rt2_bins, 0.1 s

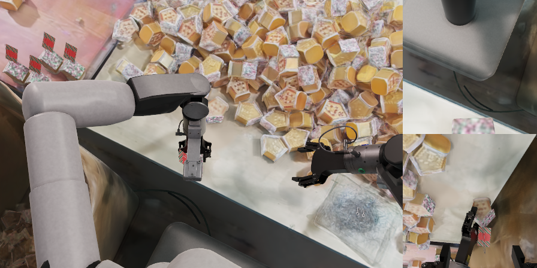R 411 -51 210, -12 57 -81, -98 -20 0, 65. L 354 202 29, -25 -12 -96, -43 90 0, 46. Camera 106 55 1101, 28 14 -95, 45 -89 0

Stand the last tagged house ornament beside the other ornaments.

0 128 128 128 128 128 128 17 128 130 138 128 127 134 254
